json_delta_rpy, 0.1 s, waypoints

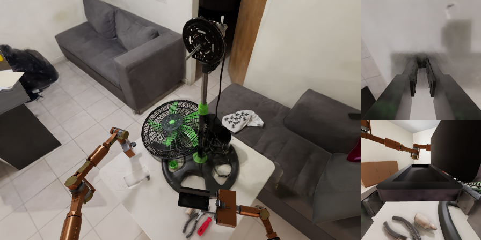R 584 -37 196, 8 100 1, 100 -8 0, 63. L 938 446 14, 10 -14 -98, -83 -56 -1, 10. Base. Head 0 60. Camera 297 35 1187, 63 7 -78, 9 -100 -2

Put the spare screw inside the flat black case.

{"right": {"position": {"x": -0.2, "y": -0.1, "z": 0.3}, "rotation": {"roll": 0.7, "pitch": -0.5, "yaw": -0.1}, "grip": 0.67}, "left": {"position": {"x": -6.0, "y": 10.2, "z": 48.1}, "rotation": {"roll": 0.2, "pitch": 0.3, "yaw": 0.3}, "grip": 0.05}, "base": {"forward": 0.0, "left": 0.0, "turn_left": -0.1}, "head": {"pan": 0.0, "tilt": -0.2}}
